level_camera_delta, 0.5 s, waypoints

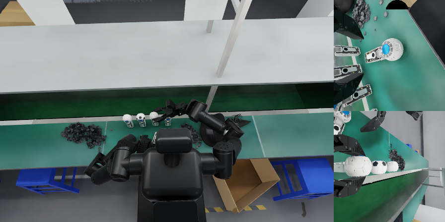R -103 1128 539, -86 51 -5, -4 1 100, 52. L -104 1192 384, 26 81 52, -89 0 45, 88. Camera 1290, 0 89 46, 100 1 0

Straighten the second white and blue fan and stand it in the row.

R501514502500501502495 L501499500500500499500
